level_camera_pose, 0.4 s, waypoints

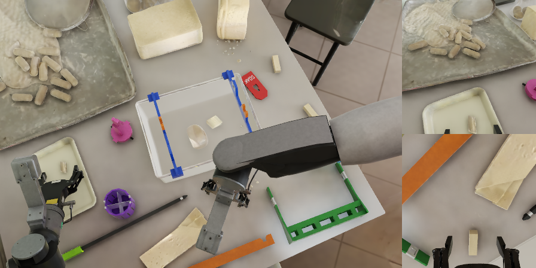R 55 926 168, -1 100 -1, -92 0 39, 69. L -337 931 222, -15 64 75, 98 0 19, 70. Camera 968, 0 94 33, 100 0 0
R514731292499600499408500539069 L416733306485564575598500519070

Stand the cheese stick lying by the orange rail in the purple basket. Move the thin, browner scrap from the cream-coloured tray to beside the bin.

R514732293500600500408500539066 L416733306485564575598500519066
